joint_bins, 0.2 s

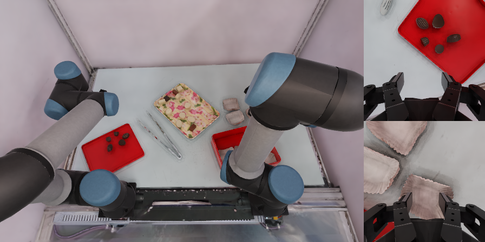R joints -204 -84 142 -152 -87 -65, 402 -326 39, 10 2 -99, 64 -76 5, 44. L joints -186 -105 136 -121 -90 104, 334 408 144, -1 1 -100, -94 34 1, 59. Camera -189 2 960, 51 3 -86, -1 -100 -4

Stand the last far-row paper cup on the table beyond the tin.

128 128 127 129 128 128 106 128 128 128 128 128 128 179
